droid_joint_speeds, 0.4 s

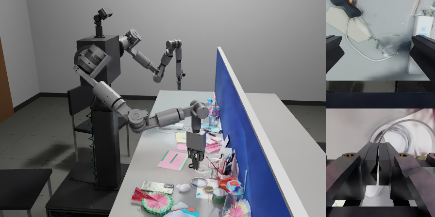R joints 139 -58 -109 -61 48 99 -46, 541 -401 99, 3 8 -100, 91 -42 0, 2. L joints 49 68 -82 -111 -48 138 -51, 409 469 269, 4 -1 -100, 1 -100 1, 74. Camera 504 -1778 917, -9 93 -34, 100 10 0

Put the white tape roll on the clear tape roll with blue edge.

[-0.06, -0.01, -0.02, 0.12, 0.00, -0.15, -0.09, 1.00, 0.00, 0.00, 0.00, 0.00, 0.00, 0.00, 0.00, 0.00]
